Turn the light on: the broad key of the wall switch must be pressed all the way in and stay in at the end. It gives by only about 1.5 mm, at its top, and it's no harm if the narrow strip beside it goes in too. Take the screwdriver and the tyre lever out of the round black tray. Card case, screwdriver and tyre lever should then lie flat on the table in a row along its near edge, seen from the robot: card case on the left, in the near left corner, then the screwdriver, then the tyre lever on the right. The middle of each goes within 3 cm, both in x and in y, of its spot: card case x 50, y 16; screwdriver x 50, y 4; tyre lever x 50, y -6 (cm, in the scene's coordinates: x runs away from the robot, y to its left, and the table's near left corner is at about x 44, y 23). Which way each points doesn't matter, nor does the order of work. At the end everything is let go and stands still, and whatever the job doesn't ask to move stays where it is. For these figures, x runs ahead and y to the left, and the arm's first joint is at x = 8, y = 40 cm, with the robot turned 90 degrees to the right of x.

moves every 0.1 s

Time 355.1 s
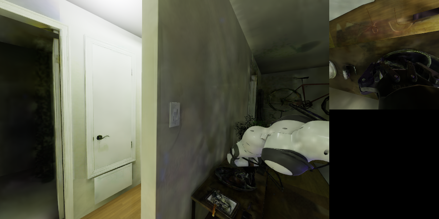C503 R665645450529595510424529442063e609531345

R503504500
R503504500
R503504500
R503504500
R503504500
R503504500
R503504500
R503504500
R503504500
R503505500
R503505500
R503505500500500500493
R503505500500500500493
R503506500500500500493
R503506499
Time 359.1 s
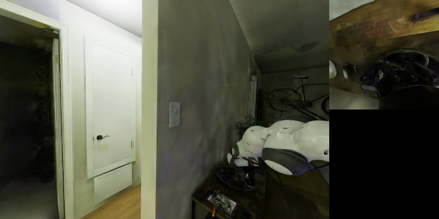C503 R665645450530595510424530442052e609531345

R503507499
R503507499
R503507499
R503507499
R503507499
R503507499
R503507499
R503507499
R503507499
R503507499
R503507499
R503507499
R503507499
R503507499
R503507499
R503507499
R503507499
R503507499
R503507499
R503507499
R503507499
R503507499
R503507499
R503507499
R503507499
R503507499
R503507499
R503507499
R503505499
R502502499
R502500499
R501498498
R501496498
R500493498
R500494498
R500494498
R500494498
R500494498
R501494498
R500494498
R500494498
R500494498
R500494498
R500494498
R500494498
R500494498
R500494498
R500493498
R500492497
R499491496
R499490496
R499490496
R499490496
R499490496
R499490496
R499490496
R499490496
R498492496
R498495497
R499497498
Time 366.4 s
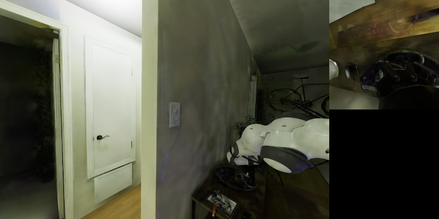C503 R665642449530595510424530443052e607528344

R499476493
R497471486
R494469480500500501490
R489477471501504506490
R485485464503509511490
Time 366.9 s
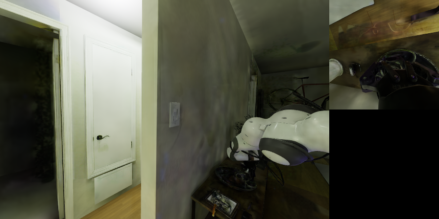C503 R663634446529595509422529445052e604520341

R481493457505513515490
R477498453507516518490
R481498462507512514490
R480498462508512514490
R478497460509514515490
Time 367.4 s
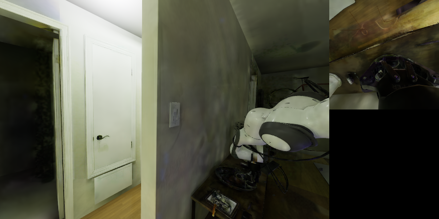C503 R655634433512599510409515462052e602509337

R484496469508511511490
R488499472507509509490
R491503477506508507490
R495514484506505505490
R500522490505503502490
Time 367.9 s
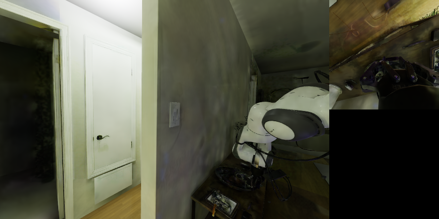C503 R648637424501599514404505472052e603502335

R505521496504502500490
R509520500504501498490
R512519503504501497490
R512520505504500497490
R512518507504500497490
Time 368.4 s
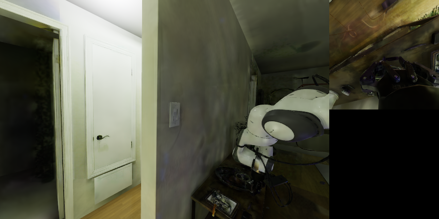C503 R647643421500599513404503473052e604504336

R512517509504500497490
R512515510504500497490
R512514510504501497490
R512514510505501497490
R512515510505501497490
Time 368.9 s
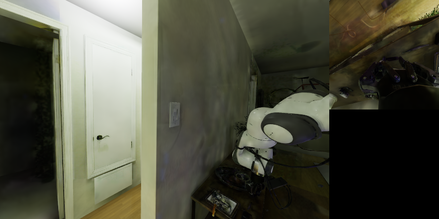C503 R647646422499599513404503473052e604506337

R512515509504500496490
R513513508504500496490
R513510508504500496490
R513508508504500497490
R512506509504501497490
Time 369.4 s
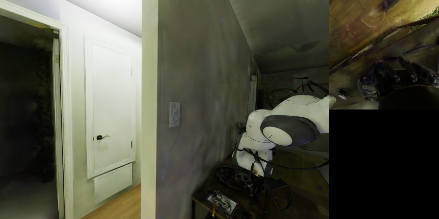C503 R647648422500599513404503473052e604508338

R512506508504501497490
R512506508504501497490
R510506506503500497490
R507505504502500498490
R504503503
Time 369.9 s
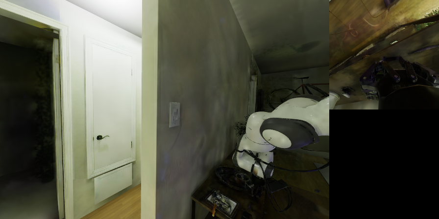C503 R650650423502599516404507474052e604510339

R501500502
hold
hold
hold
hold
R499500499500500500514
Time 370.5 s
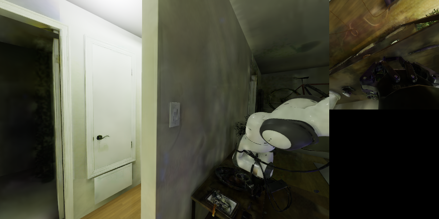C503 R650650424503599517404507474052e604511339

R499500499500500500512
R500500499500500500511
hold
hold
hold
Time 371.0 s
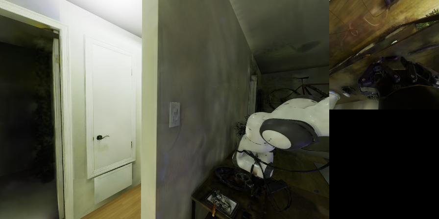C503 R650650424503599517404507474063e604510339

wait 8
R499489497
R499479495
R499466495
R498455495
R498452498499503501500
R497453500498506502500
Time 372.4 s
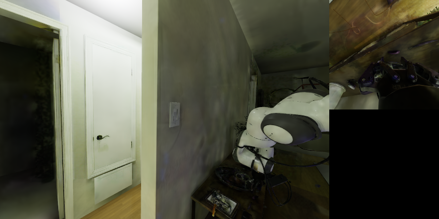C503 R651640427504598520404509475063e603506337

R497466499497514504490
R497478497496520506490
R498488497495524506487
R499493498495525506494
R499494502495526506489
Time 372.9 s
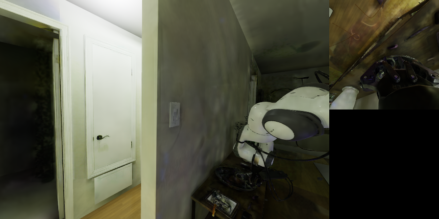C503 R651634428503598520400503499046e603502335

R499495507496526505493
R500496510496527505488
R501498512496527504493
R502500512495527504489
R502500512495526504493
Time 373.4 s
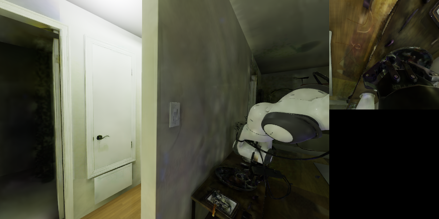C503 R652633432501598519405495531028e603504336

R503500513495526504488
R503500513496527504493
R504500514496527504488
R504500513495526504493
R503500510495519503495
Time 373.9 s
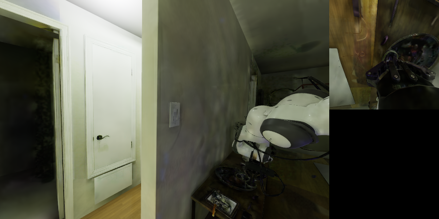C503 R653633437501598518420489559011e603508338

R503500509495518502494
R502500508495518502494
R502500507495517502500
R502500507495516502500
R502499507495516502500
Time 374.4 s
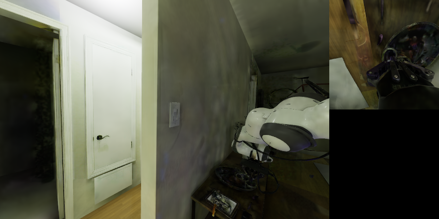C503 R653633440500598518434487574005e604511339

R502499505495512501500
R501499503496507500490
R501499501496504500496
R500499499495502500496
R500499499495502500500
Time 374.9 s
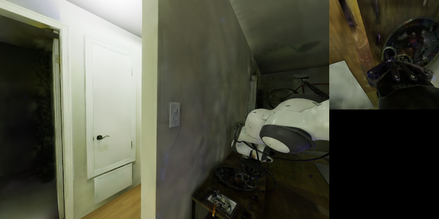C503 R654633441500598518440486578000e604512340

R500498499495502500500
R500499499496502499500
hold
hold
hold
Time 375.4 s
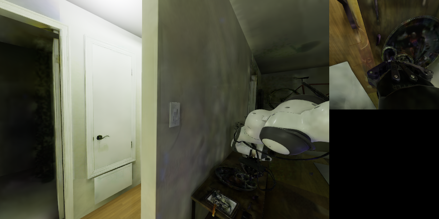C503 R654633441501599514441489580000e605513340

hold
hold
R499498499
R499498499
hold
hold
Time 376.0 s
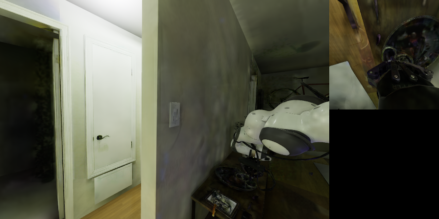C503 R654633441501599514441490580000e604513340

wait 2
R499508498
R498516497500500501500
R496524497
R494528498500500502500
R494524502
R494520506502501503500
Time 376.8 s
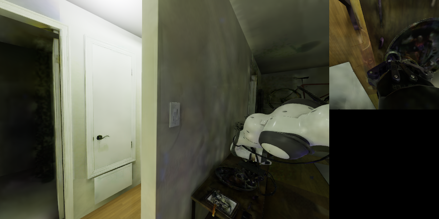C503 R653639438502599510440493580000e604516340

R494516510503501503500
R495512511503501503500
R493508511504501503500
R491506511504501503500
R489505511504501503500
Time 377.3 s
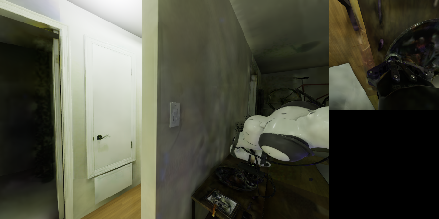C503 R652642438501600510440493580000e604518341

R488504510504501502500
R487504509504501502500
R486504509504501502500
R486504509504501502500
R487503509504501502500
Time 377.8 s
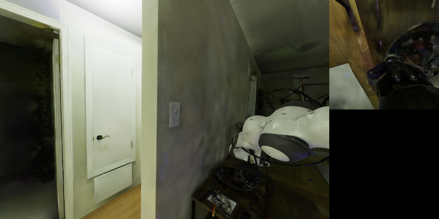C503 R650642438501600510441493580000e603518341

R489503508504501502500
R491504508504501502500
R491504508504501502500
R491504508504501502500
R492503508503500501500
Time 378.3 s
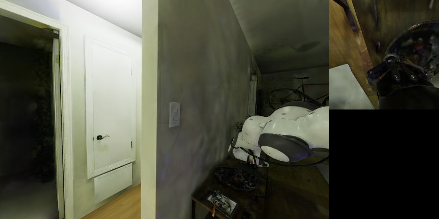C503 R648642439500599512441491581000e603518340

R494502506
R497501505
R500500504
R501500503
R502499503
R502500502
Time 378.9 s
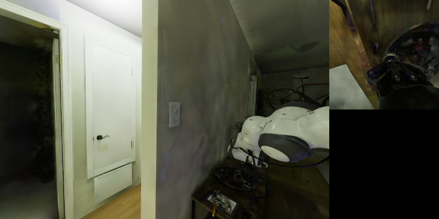C503 R647643440500599513441490580000e603519340

R502500502
hold
hold
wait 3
R505495499
R509490499
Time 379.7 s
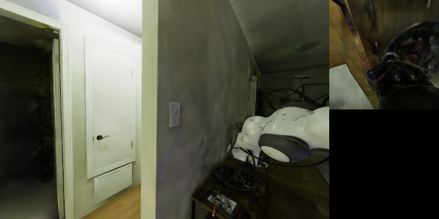C503 R647643441500599513441489580000e603519341

R508477498
R506465497
R498459491499500501514
R490459483497499501505
R480466468494497501515
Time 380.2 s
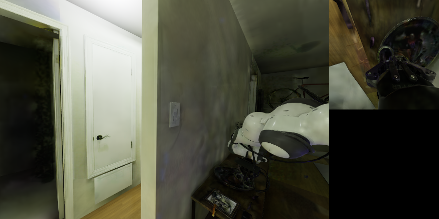C503 R647634444500599517441486579010e603515339

R473474458492496500507
R468478450491496500530
R466480447491496499521
R468480447491496500520
R469480446491497500532
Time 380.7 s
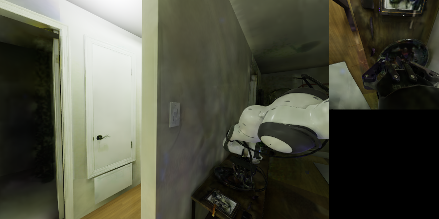C503 R634629436500599513435490575039e595508332

R469479446491497500524
R471479446491498500516
R471479447491498500527
R474480449491498500519
R479482453491499500518
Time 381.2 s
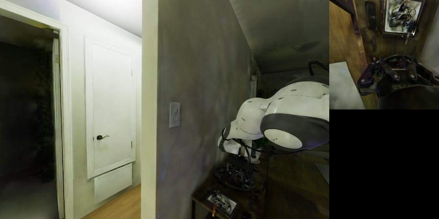C503 R620624426500600509430494571072e588501323

R484484457492500500509
R491486463492501501500
R495487466493501501511
R497488468493501500511
R498489469493501500509e497485484
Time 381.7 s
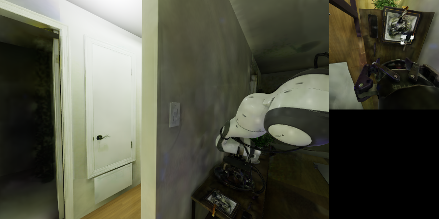C503 R615622421500600507428495569089e586498318

R497489470493502500500
R497490471493502500500
R498490471494502500500
R498490472494502500500
R501491473494502500500
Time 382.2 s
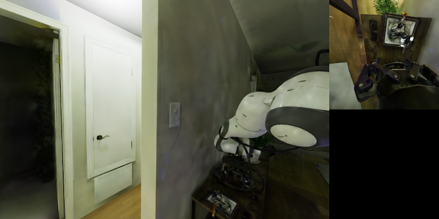C503 R611621418500600506427496568089e584497316

R503491475494502500500
R505491476494502500500
R506492477494503500500
R506492478494503500500
R506492478494503500500
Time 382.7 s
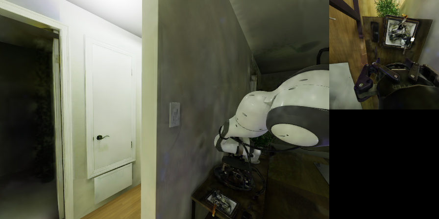C503 R612621416501600503428498569089e584496315

R504492482496502501500
R501494487
R500497493
R500499497
hold
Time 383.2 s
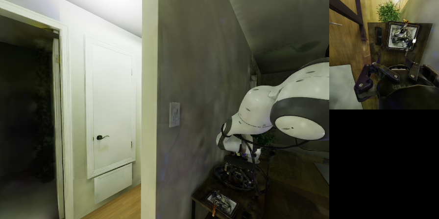C503 R612619411499600500429499570089e585493313

R500501503
R500502503
R500502503
R500502503
R500502503
R500502503
R500502503
R500502503
R500502503
R500502503
R501502503
R501502502
R501501502
hold
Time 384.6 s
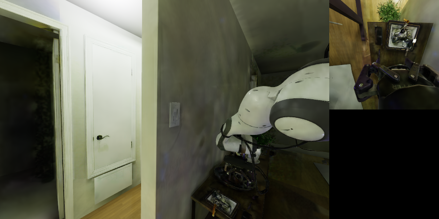C503 R612619412500600500428500570089e585493313

hold
hold
hold
hold
hold
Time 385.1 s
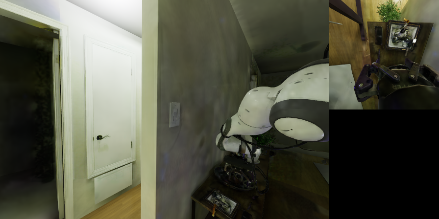C503 R612619412500600500428500570089e585494313

done
